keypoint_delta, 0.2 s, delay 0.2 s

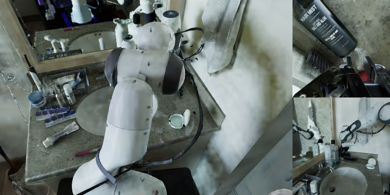R 144 773 919, 11 98 17, -86 1 51, 26. Camera 853, 1 75 66, 100 -1 0

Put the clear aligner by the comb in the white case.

R505508534500501505487501500
